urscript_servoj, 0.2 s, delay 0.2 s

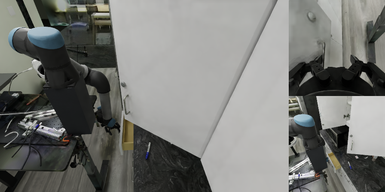R joints -119 51 44 -172 -123 161, 134 246 -149, 38 -43 -82, -91 0 -42, 85. Camera 356 -639 1037, 5 77 -64, 100 -7 0
servoj([-2.0785, 0.8984, 0.7611, -2.9981, -2.1467, 2.8062])
rq_move(0)

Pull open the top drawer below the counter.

servoj([-2.0063, 0.8753, 0.7879, -2.9310, -2.1253, 2.8893])
